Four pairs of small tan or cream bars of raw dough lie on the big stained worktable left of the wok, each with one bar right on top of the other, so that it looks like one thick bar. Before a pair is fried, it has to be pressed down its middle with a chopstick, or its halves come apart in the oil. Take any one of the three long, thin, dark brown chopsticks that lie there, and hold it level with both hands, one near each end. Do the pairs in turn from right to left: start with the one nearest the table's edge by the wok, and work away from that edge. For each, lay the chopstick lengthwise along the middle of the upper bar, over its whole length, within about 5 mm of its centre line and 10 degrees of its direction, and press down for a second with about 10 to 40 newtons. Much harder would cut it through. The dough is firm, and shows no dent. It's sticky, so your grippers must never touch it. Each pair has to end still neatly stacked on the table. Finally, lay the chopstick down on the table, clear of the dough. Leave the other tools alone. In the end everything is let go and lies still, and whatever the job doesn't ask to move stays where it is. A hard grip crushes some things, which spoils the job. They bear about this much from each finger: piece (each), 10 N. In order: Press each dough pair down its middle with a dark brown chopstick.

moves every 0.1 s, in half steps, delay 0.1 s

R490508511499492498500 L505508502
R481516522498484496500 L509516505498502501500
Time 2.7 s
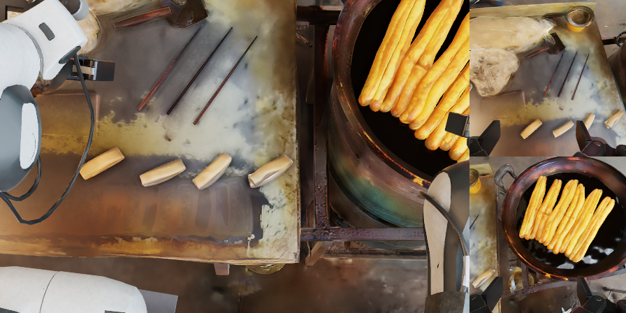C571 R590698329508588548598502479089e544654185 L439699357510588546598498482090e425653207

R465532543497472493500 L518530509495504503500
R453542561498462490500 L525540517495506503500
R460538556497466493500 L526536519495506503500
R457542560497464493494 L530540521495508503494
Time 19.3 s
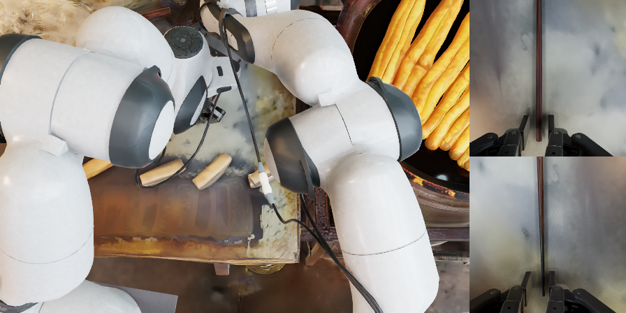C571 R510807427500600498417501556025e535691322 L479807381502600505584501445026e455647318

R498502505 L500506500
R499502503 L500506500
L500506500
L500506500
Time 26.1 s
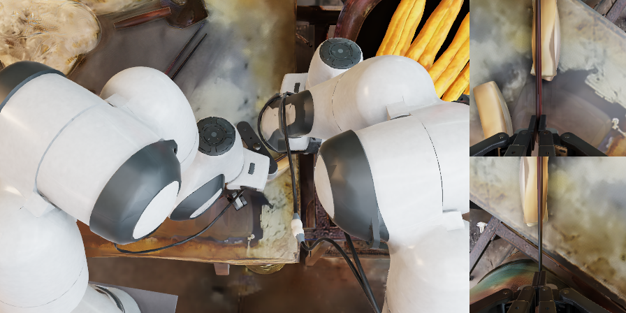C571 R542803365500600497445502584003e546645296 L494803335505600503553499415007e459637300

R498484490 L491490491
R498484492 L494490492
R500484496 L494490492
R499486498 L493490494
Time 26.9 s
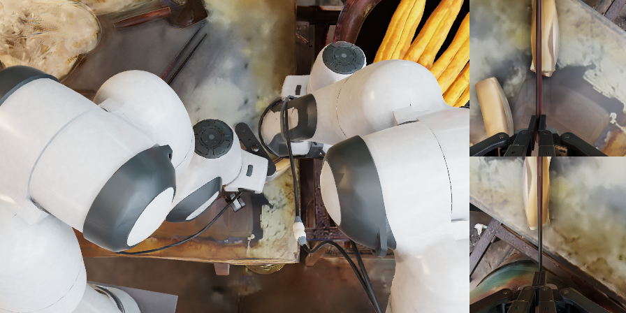C571 R541800364498600499447500584003e547643294 L494801334505600503553500415007e458636298

R503504501 L497504499
R503504501 L497504499
R503504503 L497504499
R503504503
R503504503
R504504505
R504504505
R503508503 L502506499
R504514500 L504508498
R503514501 L504508498
R503514503 L504508498
R503514503 L504508500
R503514503 L504508500
R503514503 L504508500
R503514503 L505510502
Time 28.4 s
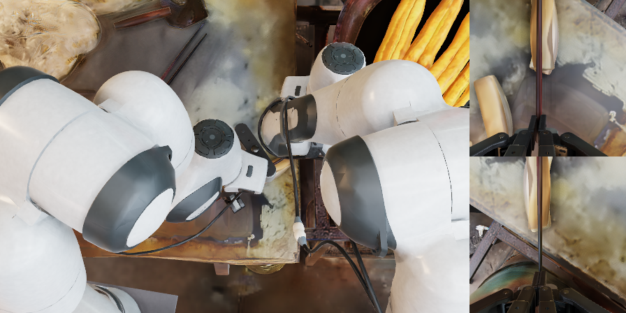C571 R541801363498600498447501585003e547643294 L493802334505600503553500415007e458636298

R504514505 L503508503
R503512505 L503508503
R500508509 L503504505
R500504509 L502502504
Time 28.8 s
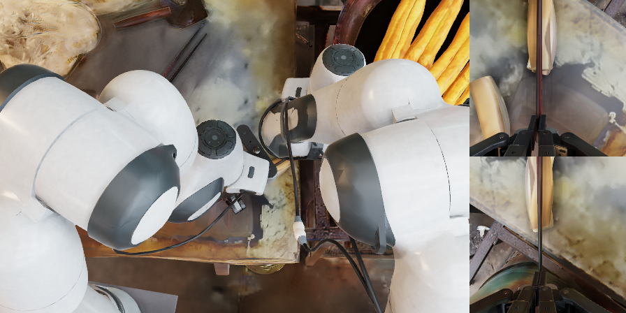C571 R541802362498600497447501585003e547644295 L494803333504600502553500415007e459636299

R499502507
R501500506 L501500502
R500500504
hold
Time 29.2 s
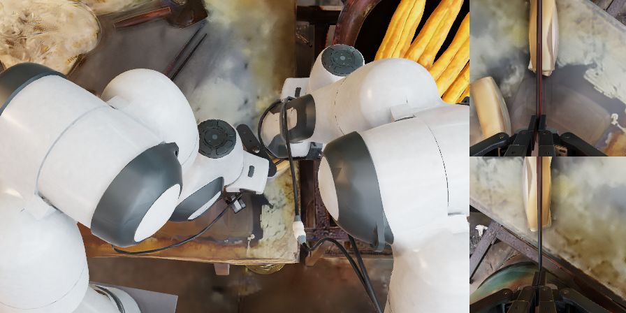C571 R541803363498600498447501585003e546644295 L494803334504600502553500415007e460637299

R501502502
hold
R500504500 L502500499
R500504500 L502502499
R500504500
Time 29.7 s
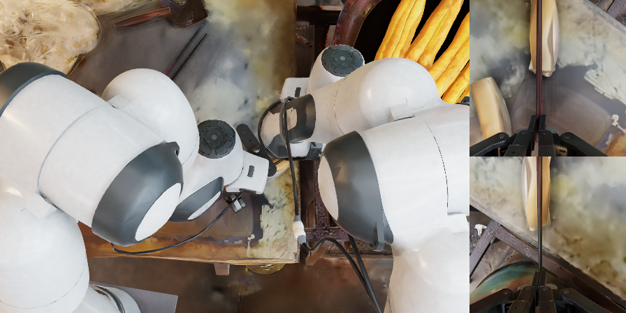C571 R541803363498600499447500585003e546644296 L494803334504600502553500415007e460637299

R502506499 L501502497
R500508500 L499506498
R500512500 L499510498
R502516499 L499514498
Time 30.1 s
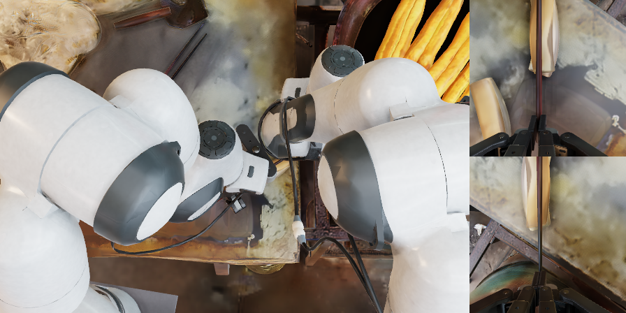C571 R541803364498600499447500585003e546645296 L494804334505600503553500415007e460637300

R501522497 L499520498
R501526497 L499524498
R501528497 L499526498
R501528497 L499526498
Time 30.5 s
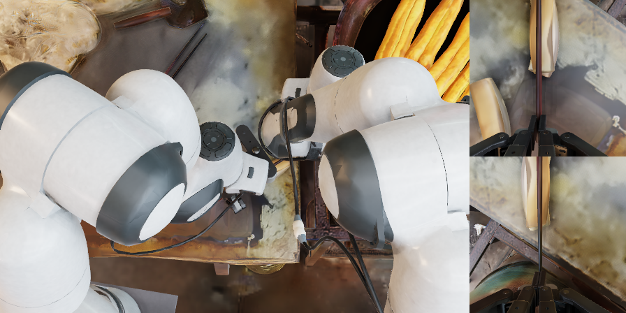C571 R541803364498600499446500584003e547645296 L494804334505600503553500415007e461637300

R501526497 L499526498
R501526497 L499526498
R501526497 L499526498
R501526497 L499526498
R501526497 L499526498
R501526497 L499526498
R501526497 L499526498
R501526497 L499526498
R501526497 L499526498
R501526497 L499526498
R501526497 L499526498
R501526497 L499526498
R501526497 L499526498
R501526497 L499526498
R501494497 L499496498
R501464497 L499466498
R497446497 L495450498496498500493
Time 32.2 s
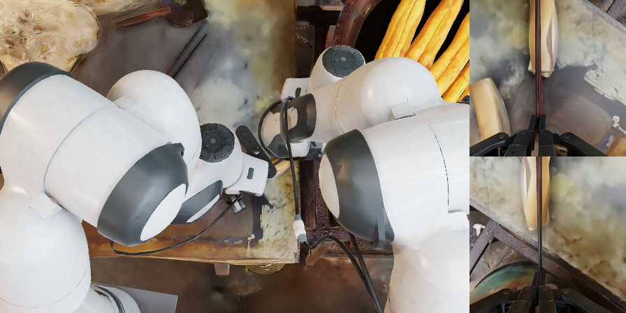C571 R541803364498600499446500584003e547644296 L494804334505600504553500415007e460637299

R490430498497500497496 L490434498
R461430501487494491496 L464434494488494492493
R433434502480490485496 L440438490481490487493
R434448495480494485496 L439454486483492488493
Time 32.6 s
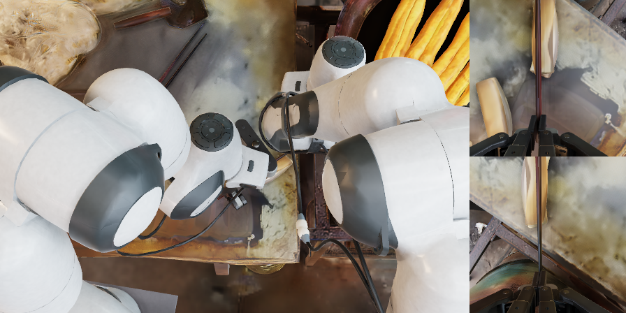C571 R540799365499600497444502583003e547643294 L494799334507600500556496417007e455634297

R418464494478492481496 L424468484480492485493
R413476494475490479496 L422478483479490483493
R428486496477490478496 L435484484480490485493
R424494502475490474496 L436488486481488482493
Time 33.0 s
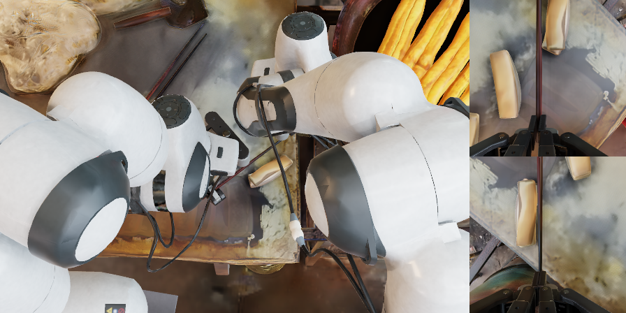C571 R528794366505599487440513579003e542644293 L483796332514598490559483421007e447631293

R425500504474488472496 L437490487480488481493
R435500503477488473496 L447490489483488482493
R439502506478488472496 L450494492483490482493
R451502507481490473496 L459496497487490482493
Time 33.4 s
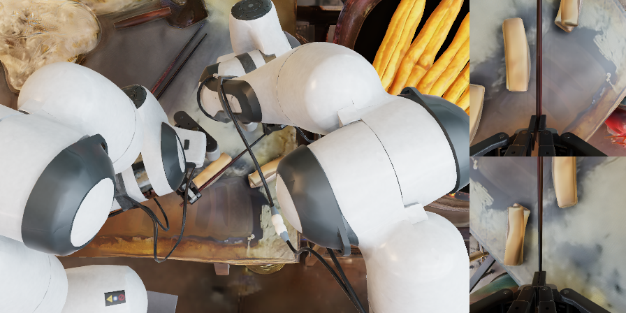C571 R515795366513596476437527573003e535650298 L473796330522595480563470428007e443631294

R461502507484492474496 L469498499489492481493
R477500506489494476496 L479500503492494484493
R490506507493496479496 L491506504493496485493
R500508504495496480496 L499512507496498486493
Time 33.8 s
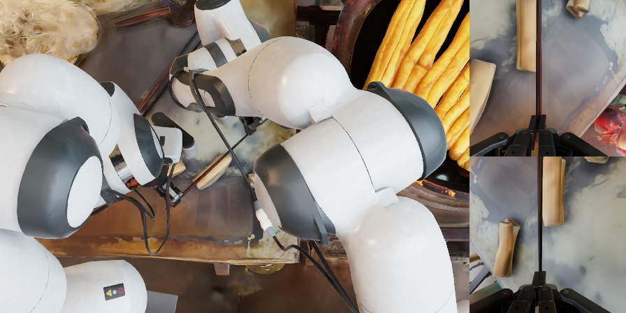C571 R507797367519593469435535567003e529657302 L467797328528593475565463433007e439631295

R506508504497498479496 L503514507497498488494
R508506503498498481496 L503514507497500488493
R511506504501498482496 L504514509499500489493
R512506503501500484496 L504516509500500491494
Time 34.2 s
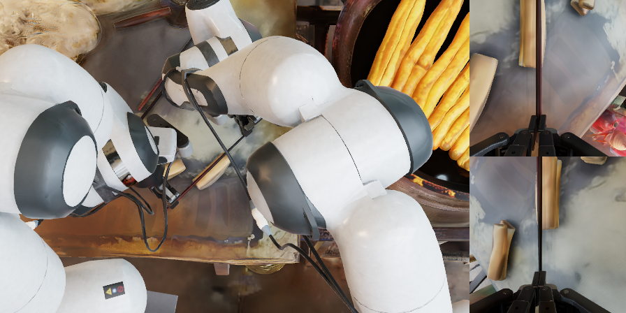C571 R505800367521592467435539565003e527661304 L466799328530591473565459436007e437633299

R514502502501500484496 L505514511503502492493
R514500502503500483496 L505512511504502494493
R514498502504500485496 L505510511504502494493
R512494503504500485496 L505506511504502494493
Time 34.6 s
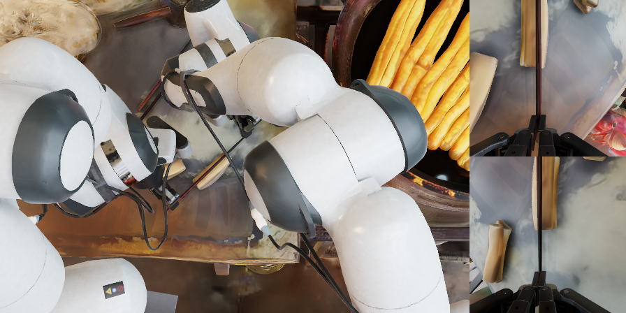C571 R505802367522591466435540565003e527662305 L466801328531591472564458436007e436634303

R512490503504500485496 L505502511504500494493
R511488504505500487496 L503500512504500494494
R511486504505500487496 L503498512504500494493
R511488504505500487496 L502498510504500494494
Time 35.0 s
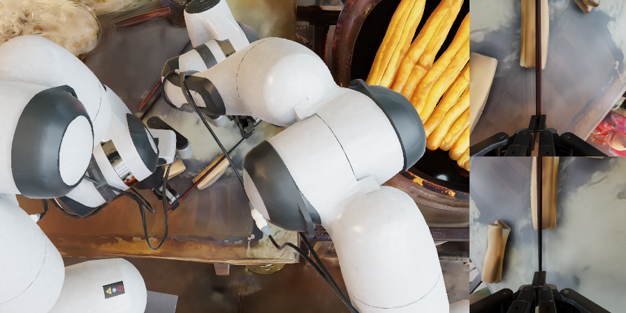C571 R505803367523591466435540565003e526663306 L466802328532591472564458436007e436635304

R512488501503500488496 L503498507
R512490497502500490496 L503498503
R511494495499500494496 L505498502
R509494496 L503496501
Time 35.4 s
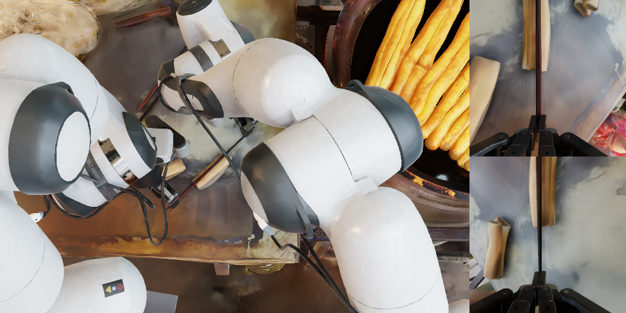C571 R506802368527591468437541565003e526663305 L466802329534590473563457435007e435635305

R507496497
R505496497
R504496498
R501496497
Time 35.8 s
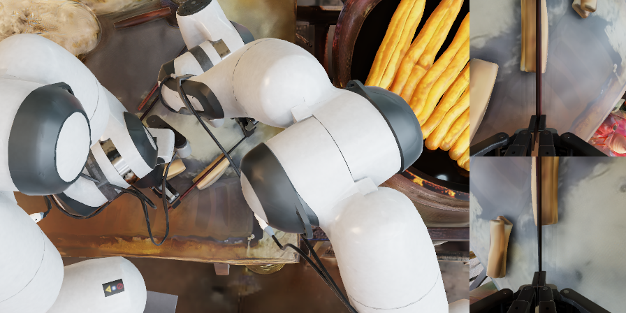C571 R507801368528590468437543565003e526663305 L467802329534590474563457435007e435635305

R501496497
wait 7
R499500498 L497502499
R499504498 L497506499
R499506498 L499506498
R499508498 L499508498
R499508498 L499508498
R499508498 L499508498
R499510498 L499510498
R497510499 L499510498
R497512499 L499512498
R497512499 L499512498
R497516499 L499516498
R498520501 L499520498
R498524501 L497524499
R498528501 L498530501
R499532503 L499532503
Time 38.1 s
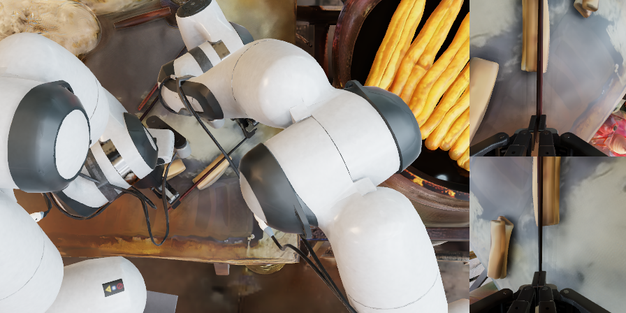C571 R507802367529590468438543565003e525663305 L467803329534590473563457435007e435636305

R500528504 L499528503
R500526504 L499526503
R500524504 L499524503
R500524504 L499524503
R500524504 L499524503
R500524504 L499524503
R500524504 L499524503
R500524504 L499524503
R500524504 L499524503
R500524504 L499524503
R500524504 L499524503
R500524504 L499524503
R500524504 L499524503
R500524504 L499524503
R500524504 L499524503
R500524504 L499524503
R500496504 L499496503
R500466504 L499466503
R497452503 L495450503501502502493
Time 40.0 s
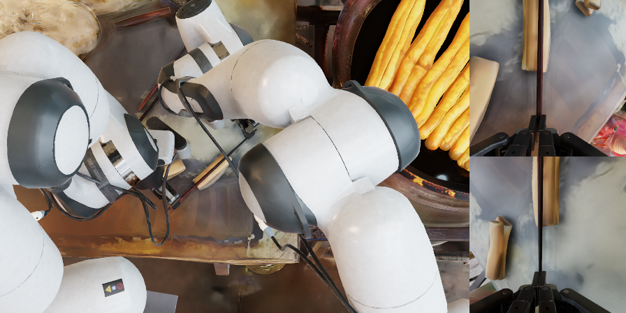C571 R507803367529590468437543565004e525663305 L467804329534590474563457435007e435636306

R492438502501502502496 L488436503
R472442491502510504496 L458438504502510504493
R451450479504516505496 L427446505503518505493
R453468475503518505496 L428464500503518507493
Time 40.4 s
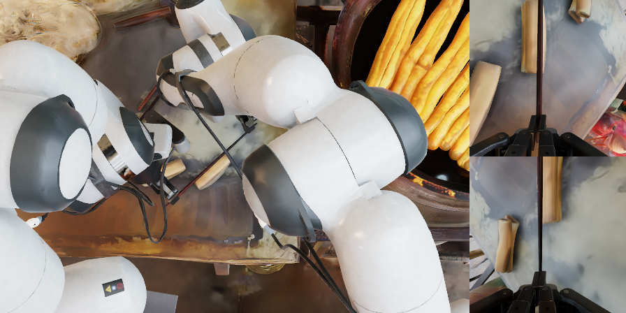C571 R506796368528591468439542567003e526661304 L465798330534590474562458434007e436633299

R445484466503520505496 L417478497503522507493
R441494459503524505496 L411488497503526507493
R444498460502526504496 L411494499503526505493
R437500459504528505496 L404496502503528505493
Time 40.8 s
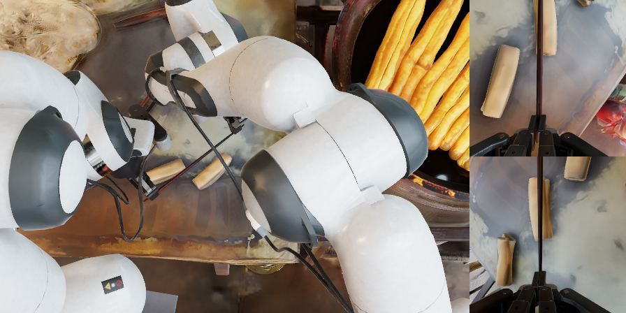C571 R498794366523592467444540572003e525659302 L454795331529592473557461428007e435630294

R433500460507528506496 L400498507504530505493
R439500464507528506496 L409498509504528505493
R446504468507526506496 L417502512503528503493
R452508472506524504496 L429506513503526503493
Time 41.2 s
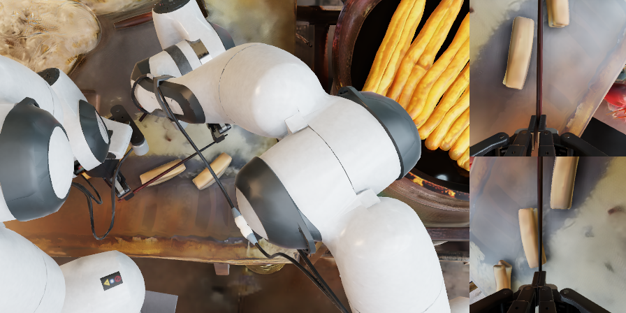C571 R489794361519592467451538578003e524659301 L442795332525593473550464421007e432630293

R458510475506522504496 L436510514501524502493
R467512480506520504496 L449512513501520502493
R475518485504516505496 L459520512500516500493
R482522489504514505496 L468524512500514500493
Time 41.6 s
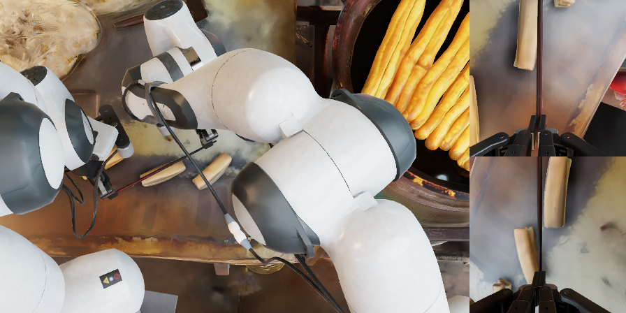C571 R483795358516593467456537582003e522658300 L434795332521594472544466417007e430631294

R484526490503512503496 L473528513500514500493
R486524493503512503496 L476526511500512500493
R489526494503510503496 L478528510500510500493
R489528496502508504496 L480530509500508500493
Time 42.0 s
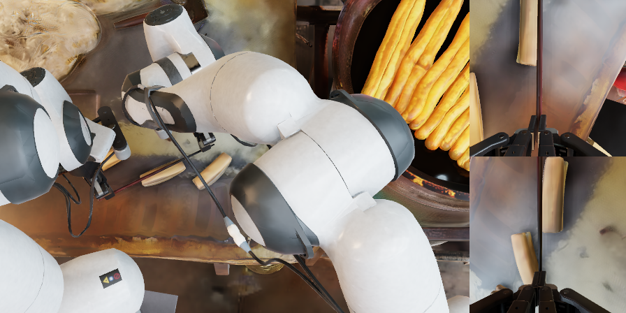C571 R483797357515593467458536584003e522659300 L432798333520594473542466416007e428632296

R489526496502508504496 L482526508498508501493
R489524496502508504496 L482524508497508499493
R490522498502508504496 L483522510498508501493
R488518499502508504496 L483518510498508501493
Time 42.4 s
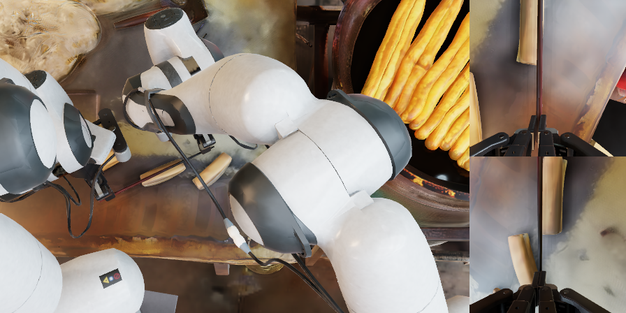C571 R482799357515593468459536584003e522660300 L432800333521594472542466416007e427633299

R488516499502508504496 L483516510500508500493
R488514499502508504496 L483514510500508500493
R488512499502508504496 L483512510500508500493
R488512499502508504496 L483510510500508500493
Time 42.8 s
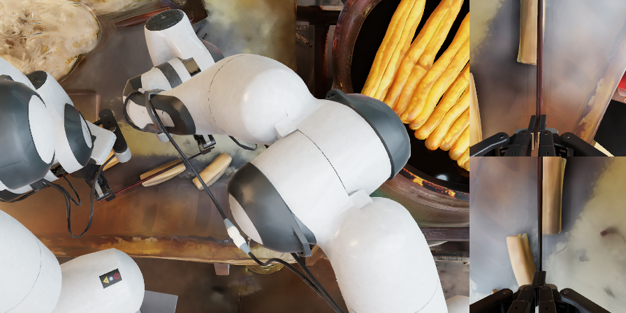C571 R482800357515593468459536584003e521660300 L432801333521594472542466416007e426633300

R488512499502508504496 L483510510500508500493
R491510500501506502496 L486510509498506501493
R496508500 L491508504
R500504500 L496506502
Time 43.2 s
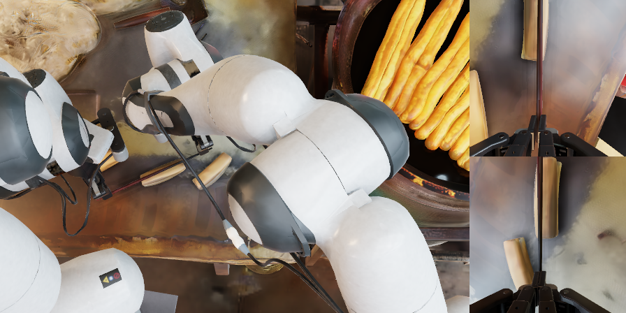C571 R481801357513594468461535585003e521660301 L430801334519594472540466415007e425634301

hold
hold
R501496502 L501496497
R501496502 L501496497
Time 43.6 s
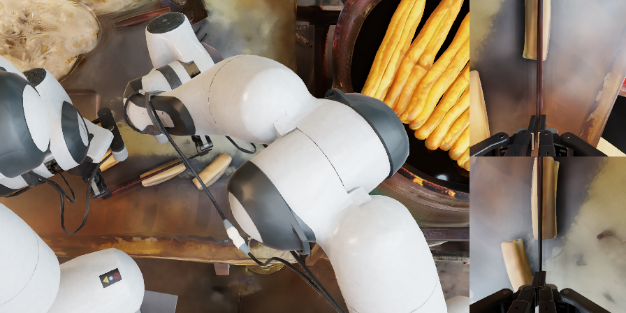C571 R481802357513594468462535586003e521661301 L430802334519594471539466414007e425635303

R500496500 L501496497
R500496500 L501496497
R500496500 L501496497
R500496500 L501496497
R500496500 L501496497
R501500502 L502500495
R501504502500496500496 L502504495500496500493
R501504502 L502506495
R501506502 L502506495
R501506502 L502506495
R501508502 L502508495
R501508502 L502508495
R501508502 L502508495
R502512504 L501512497
R502516504 L502516499
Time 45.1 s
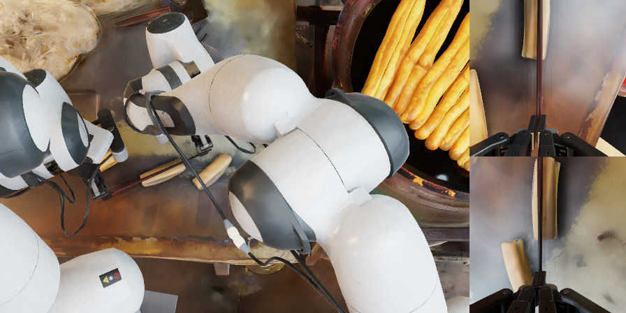C571 R481802357513594468461535585003e522661301 L430803334520594471539465415007e424635303

R503520505 L503518501
R503524505 L503518501
R503526505 L501518502
R503530505 L501518502
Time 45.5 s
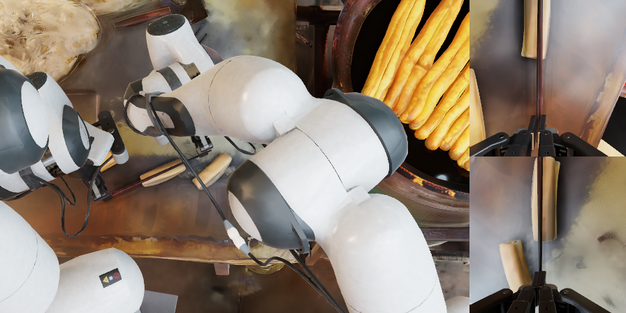C571 R481803356513594468461535585003e521661301 L430804333520594471540466415007e424636303

R503534505 L501520502
R503532505 L501520502
R503528505 L501520502
R503528505 L501518502
R503530505 L501518502
R503530505 L501518502
R503530505 L501518502
R503530505 L502518504
R503530505 L502518504
R502530504 L502518504
R502530504 L502518504
R502530504 L502518504
R503530503 L502518504
R503530503 L502518504
R503530503 L502518504
R503530503 L502518504
R503498503 L502490504
R503466503 L502462504
R496450506502500499496 L495444504503500501493
R490434507504498500496 L489428505504500500493
R465436514511496504496 L465432510513496505493
R442448518519494507496 L443442511519496509493
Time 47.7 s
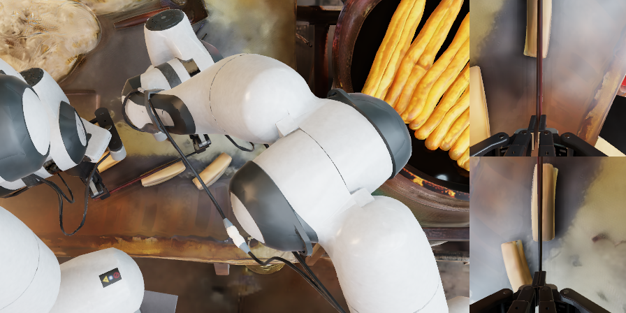C571 R479799358511595469459532585003e522660300 L429800334519594472541466415007e425634300

R438464518519494507496 L440456508521496508493
R427480518522494505496 L427472509525496511493
R422492521525494506496 L422484512527496512493
R415498526528494507496 L417490516530496513493
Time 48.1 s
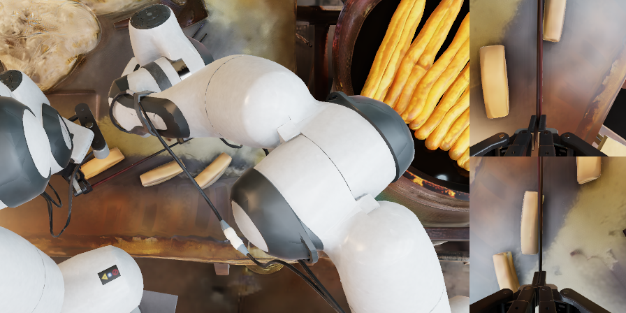C571 R469794362506597478455522586003e522657298 L420796336515597481546476414007e427631293

R440500519520496504496 L440490512522498510493
R444508517517498503496 L444494513519498509493
R450514521515498504496 L449496515518498509493
R449516523515498504496 L449500519519500509493
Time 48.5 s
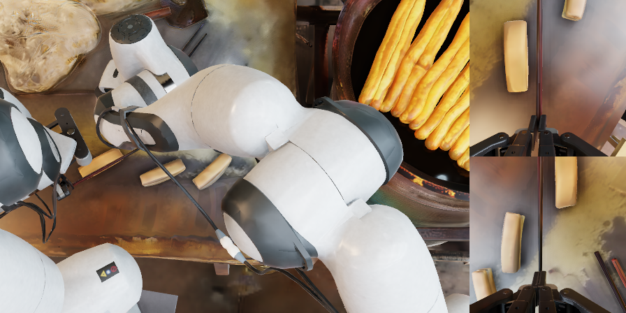C571 R459794364502599489451511587003e519658296 L410796337511599492549487414007e425630291

R455518521514498502496 L453502517517500508493
R466526516511500499496 L462510513513500505493
R474534514508500498496 L471516513508502503493
R482536513507502497496 L479520512507502501493
